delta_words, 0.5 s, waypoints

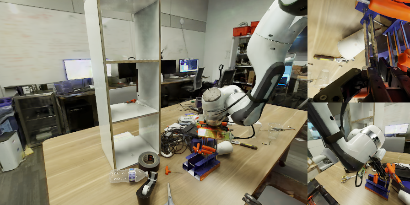R 337 419 752, 32 81 49, -89 7 46, 8. Camera 627, 0 29 96, 100 1 0

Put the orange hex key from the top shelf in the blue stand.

R right 2 down 19 tipaway 0 close 8
